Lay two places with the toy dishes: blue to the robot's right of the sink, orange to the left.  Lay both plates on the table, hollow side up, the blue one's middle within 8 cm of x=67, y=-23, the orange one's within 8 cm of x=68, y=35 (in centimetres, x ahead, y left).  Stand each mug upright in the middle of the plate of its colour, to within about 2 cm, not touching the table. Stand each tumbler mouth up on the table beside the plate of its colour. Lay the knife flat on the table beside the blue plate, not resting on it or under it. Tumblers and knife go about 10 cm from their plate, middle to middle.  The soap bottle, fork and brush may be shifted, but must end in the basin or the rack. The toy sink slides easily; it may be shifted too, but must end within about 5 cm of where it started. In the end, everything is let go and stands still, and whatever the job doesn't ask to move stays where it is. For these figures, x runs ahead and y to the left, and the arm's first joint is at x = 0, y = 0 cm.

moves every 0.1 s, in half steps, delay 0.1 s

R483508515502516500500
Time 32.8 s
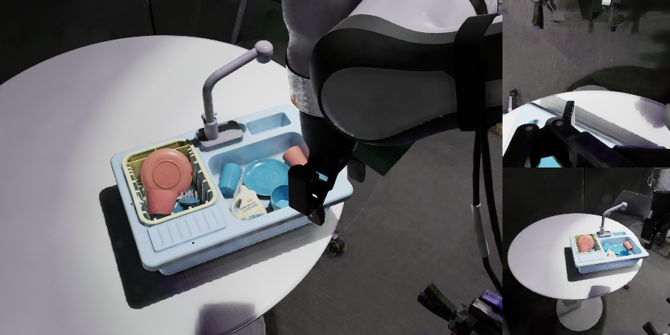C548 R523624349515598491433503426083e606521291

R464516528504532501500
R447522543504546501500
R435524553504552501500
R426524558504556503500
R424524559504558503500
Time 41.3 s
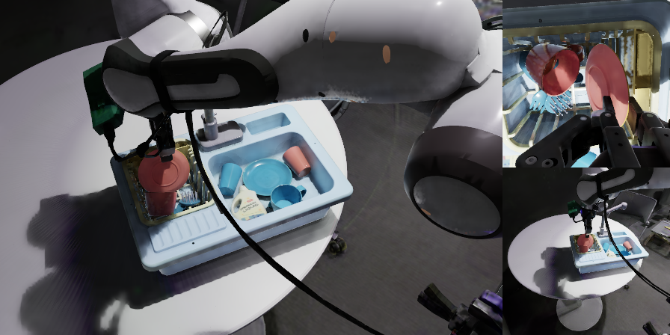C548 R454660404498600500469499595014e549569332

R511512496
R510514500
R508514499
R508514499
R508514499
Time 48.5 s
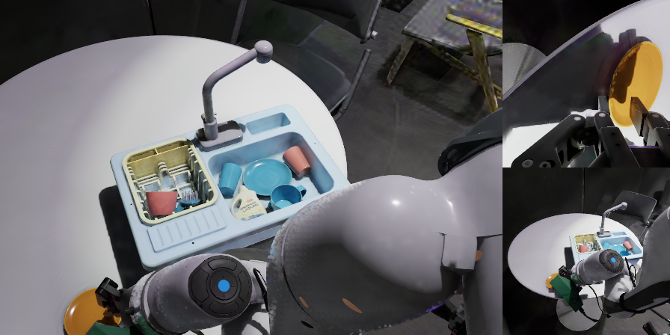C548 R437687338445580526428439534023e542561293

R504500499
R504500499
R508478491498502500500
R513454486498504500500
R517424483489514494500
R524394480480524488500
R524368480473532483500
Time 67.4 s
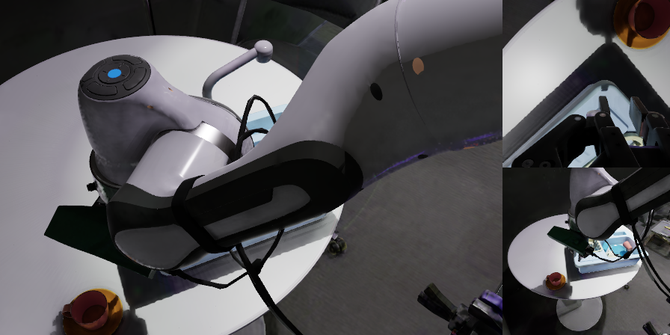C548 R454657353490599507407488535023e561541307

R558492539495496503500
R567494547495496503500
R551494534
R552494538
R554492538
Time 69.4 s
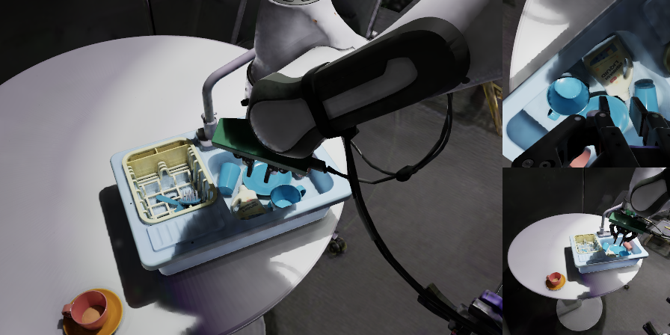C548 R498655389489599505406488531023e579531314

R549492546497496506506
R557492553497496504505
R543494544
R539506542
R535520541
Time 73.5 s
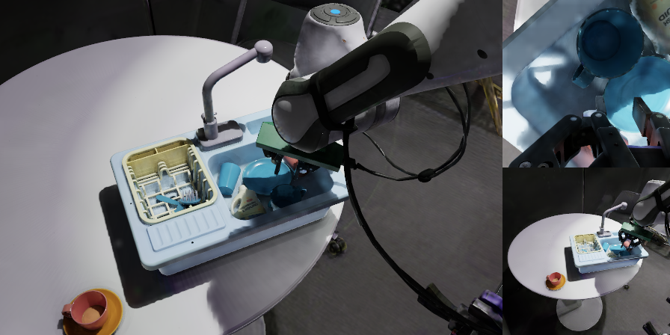C548 R511672403487599504405487529029e575538325

R505502497
R504502499
hold
hold
hold
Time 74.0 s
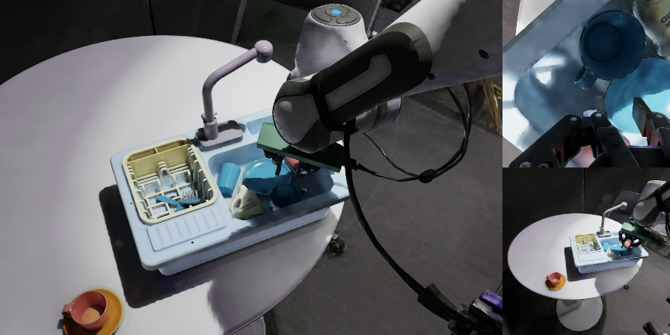C548 R511672403487599503405487529029e575538325

hold
R500510502
R500520502
R499526504
R497526506
R494528509504498503500
R492530511
R492534511
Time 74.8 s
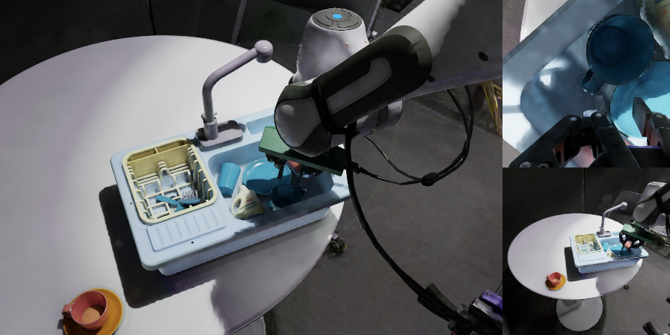C548 R512674402488599503405488529029e575538325

R492536511
R492534513
R492528513
R490522512
R490516512
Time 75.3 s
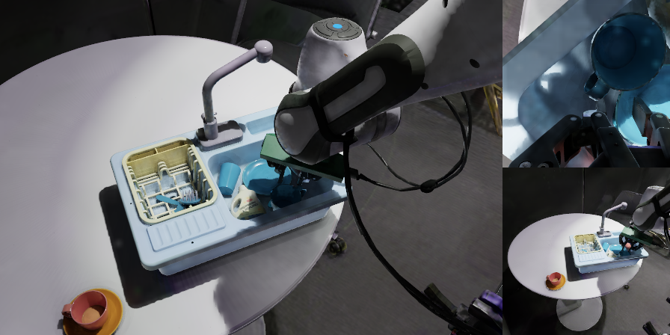C548 R513677402488599503405488529029e574539326

R490514512
R490514512
R490514512
R492514513
R492510511
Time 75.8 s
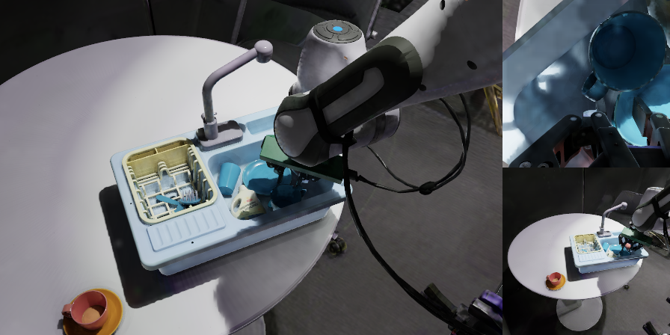C548 R512678402487599504405487528029e574540327

R494506509
R495500507
R497498506
hold
hold
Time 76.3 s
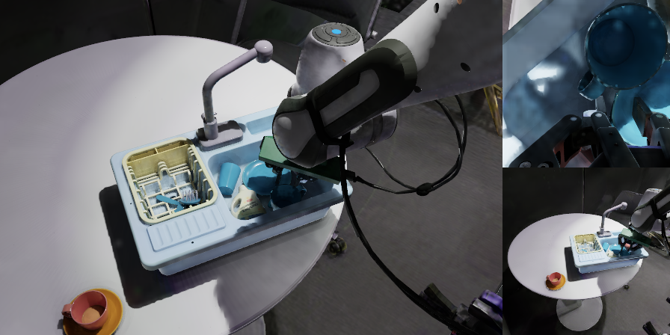C548 R512680403487599505405486528029e573541328

hold
hold
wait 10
R503498496498500500471
R505498497498500500471
R507498497498500500473
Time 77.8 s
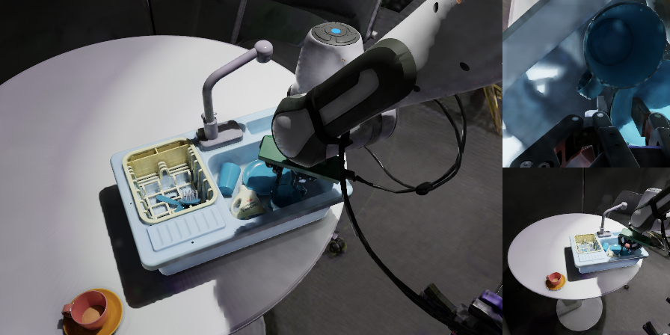C548 R511679403487599504405486528022e573541328

R509500496498500500482
R509504494498500500488
R509504494500500500489
R507504493500500498489
R509504494
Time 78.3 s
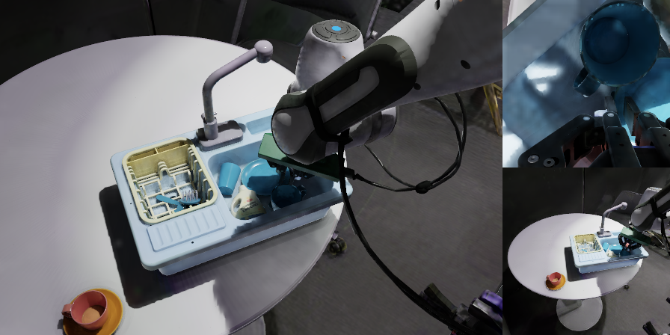C548 R511679404486599504405486528011e573541328

R507504493
R507504493
R507504493
R507504493
R507504495
R507504495
R505506497
R504506499
R504506499
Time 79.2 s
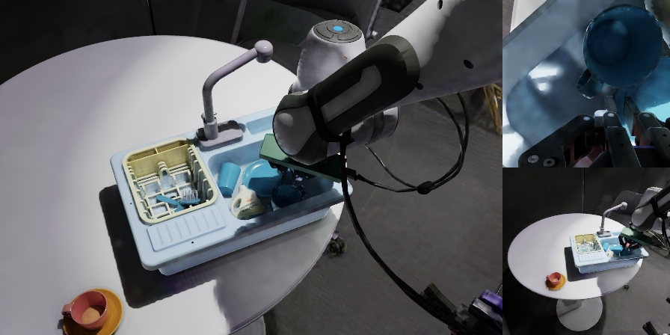C548 R512678403486599504405486528010e574540327

R504506499
R500480500
R498456502
R491428504
R484404507
R480380509503504505491
R476364510506506509493
R495354507514510521495
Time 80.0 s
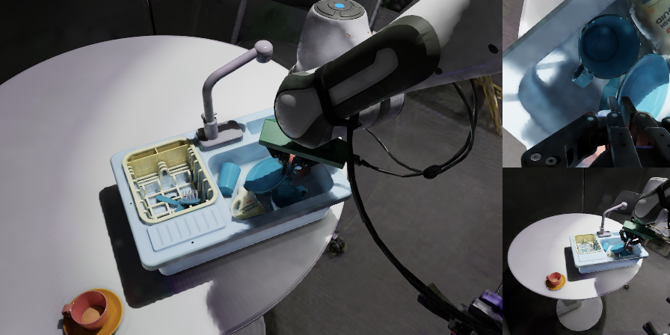C548 R511668402486599503405485526004e578536323

R514350499521514530500
R535380521524516537500
R545408545525516541496
R543440555522512535496
R542468573521510530496
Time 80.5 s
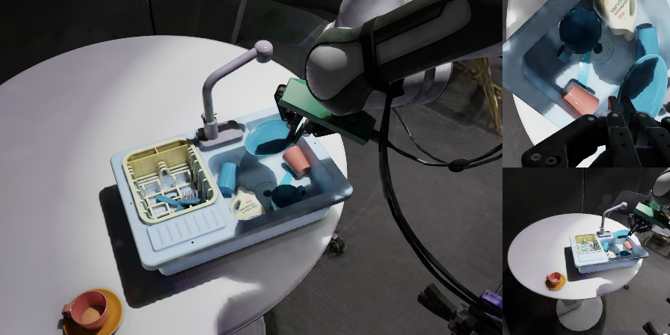C548 R513648405469594514411466531004e589527314

R535482584522510526496
R533490596522510526496
R522492581519508520496
R527500584517506517496
R530502589516506515496
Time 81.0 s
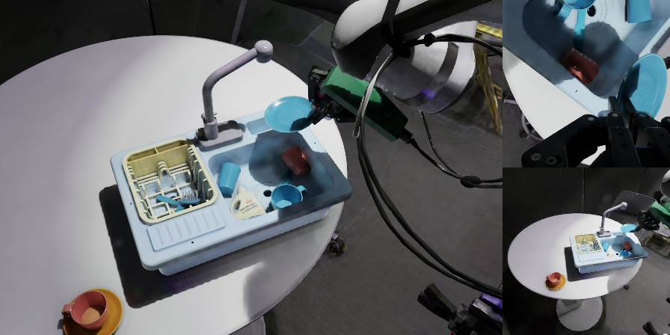C548 R523646415456586524419450532004e592527315

R538504603515508517496
R528500591514506513496
R527506596512506512496
R525512598510506512496
R526516604508506514496
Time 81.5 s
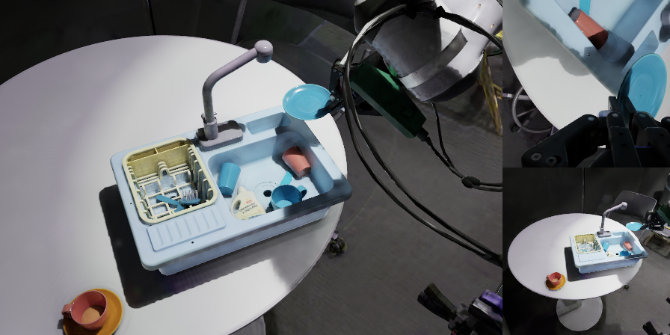C548 R531649426450582530424443531004e592529321

R518522615504506513496
R510528624502506511496
R501530628500506510496
R491538628499504508496
R487546628495504505496
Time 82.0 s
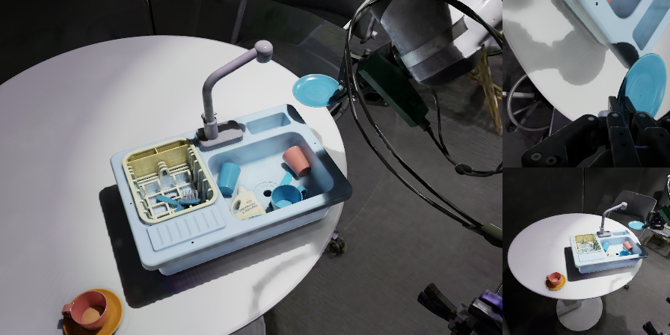C548 R536654439447579531429439534004e592535331

R486546621495504503496
R490564600495506503496
R494578578495506503496
R495566558497506504496
R496566542499506504496
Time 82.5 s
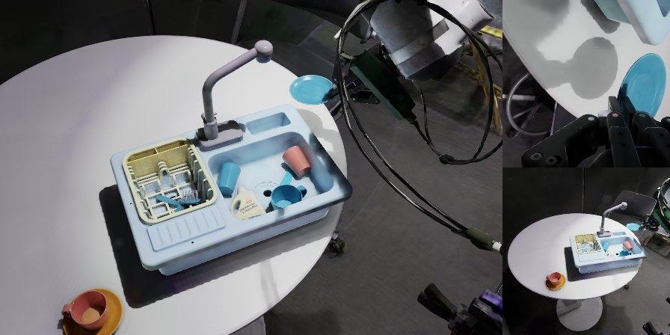C548 R536666451447580528429440537004e588544343

R494560531501504504496
R495550528505504505496
R497546530506504503496
R498540534508504503496
R497534538508504501496
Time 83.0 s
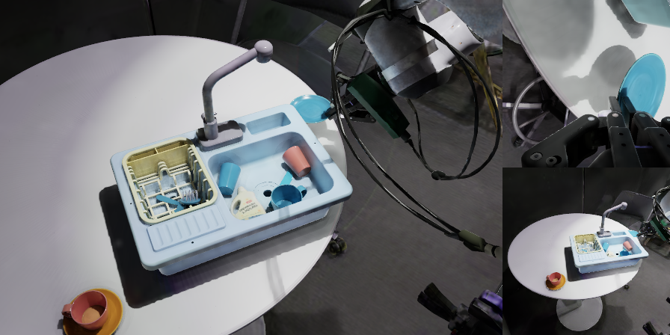C548 R537678450446580526430440539004e587550349

R497524540508504501496
R497518540508504501496
R497516540508506501496
R497516540508506501496
R499516538508506499496
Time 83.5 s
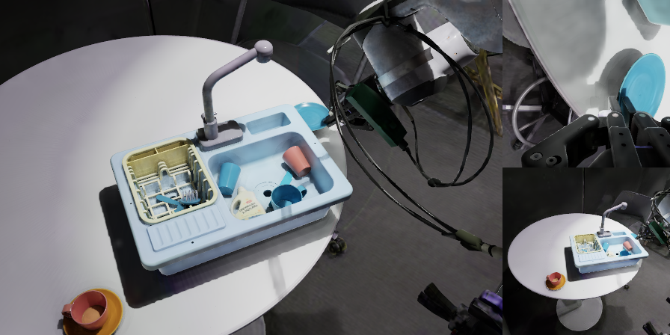C548 R537683450445580525430440538004e587554352

R499518538508506499496
R499516538508506499496
R499510538508506501496
R499504538508506501496
R499500538506504501496
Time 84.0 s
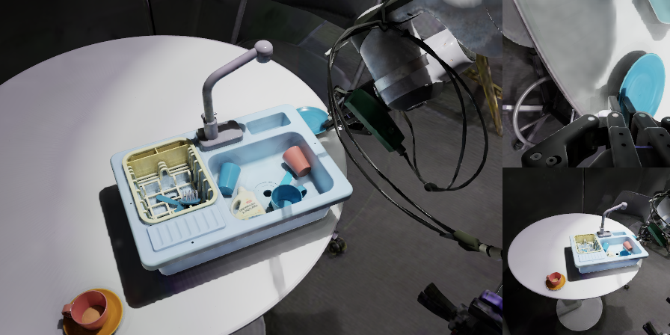C548 R536686450446580526430440538004e587555353

R499498538506504499496
R499498536506504499496
R500498535506504499496
R499500530506504499496
R500502522
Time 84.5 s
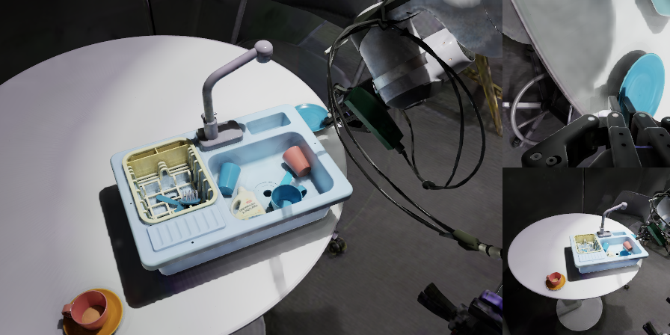C548 R536686453446579528430439538004e587556354

R500502512
R499500504
hold
R498496498
R501496496
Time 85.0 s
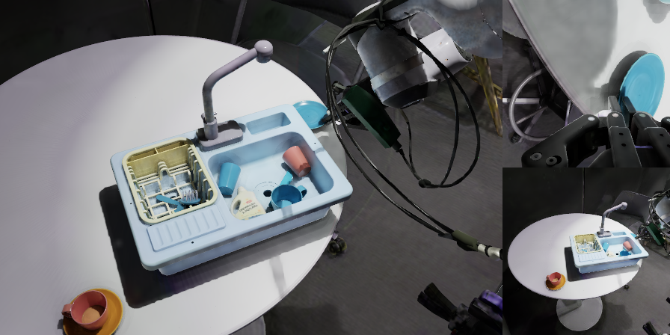C548 R536686455446579530431439538004e587558355

R501498496
R501498496
R501498496
R501498496
R501498496
R501498496
R501498496
R501498496
R501498496
R501498496
R501498496
R501498496
R501498496498500500520
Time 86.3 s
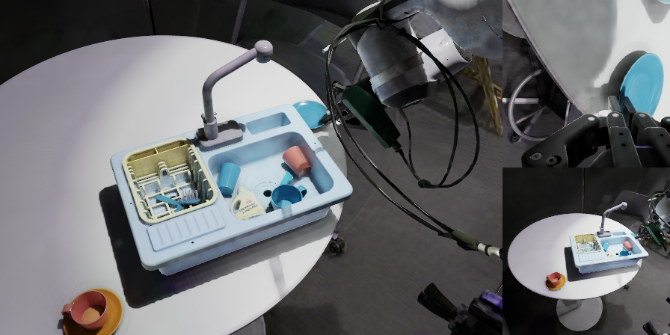C548 R536686455446579530431439538003e587558355

R501498496498500500520
R501498496498500500519
R501498496498500500510
hold
hold
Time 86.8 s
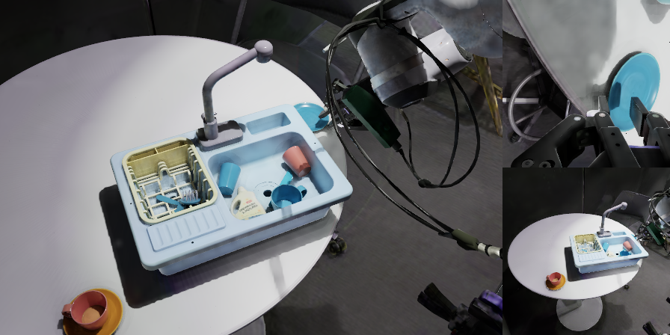C548 R536686455446579530431439538023e587558355

hold
hold
hold
hold
hold
hold
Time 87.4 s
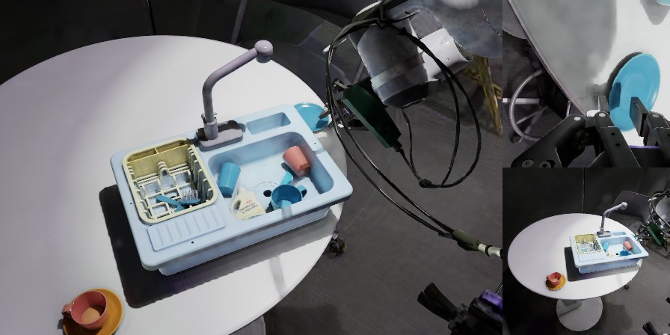C548 R536686455446579529431439538023e587557355

hold
hold
hold
hold
R516482493
R529464485498500498500
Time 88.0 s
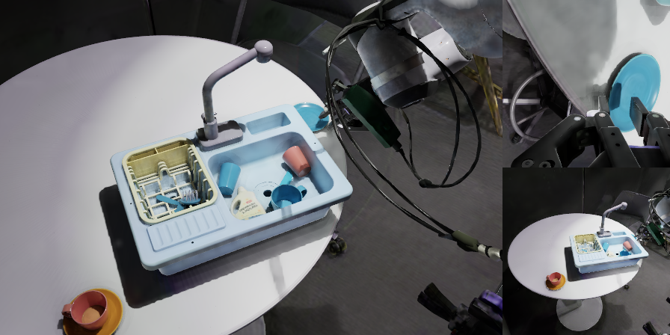C548 R536686455446579529431439538023e587557354

R534422482494502491500
R530384479487504481500
R510358479484506477500
R490350478483506472500
R468390453482508474500
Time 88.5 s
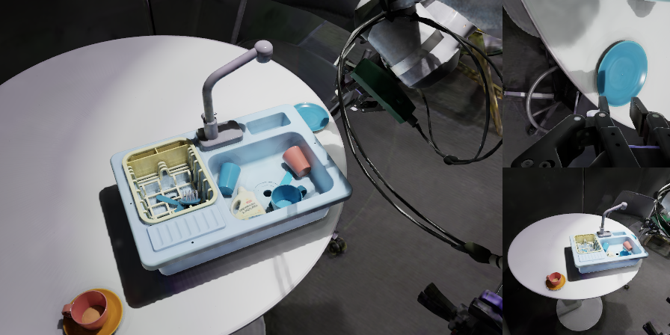C548 R542671454455586525425449542023e586549347

R455436433484508475500
R461478436488506479500
R460504430487504481500
R460514430489504482500
R457514425489504482500
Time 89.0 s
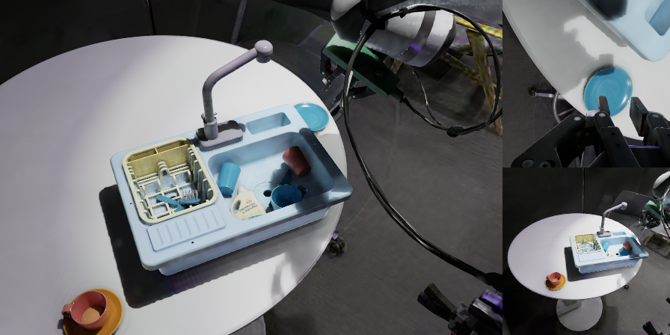C548 R534659443469593517421465550023e581541334

R465508445492502486500
R460502442492502488500
R459498437492502486500
R452496428491502484500
R459494444492500488500
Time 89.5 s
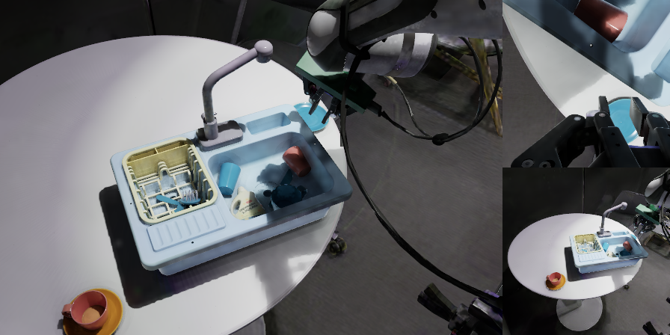C548 R527662431480597512419477554023e576539329

R456490441492500488500
R457490437492500486500
R452488428491502484500
R457488445494500489500
R454484443492500488500
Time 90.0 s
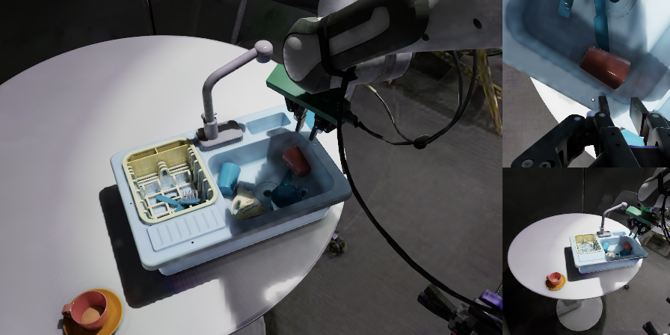C548 R520661419490599506418488557023e573538323

R454482441490500488500
R447478433488500486500
R451480454494500489500
R446476453494500489509
R444474449492500486509
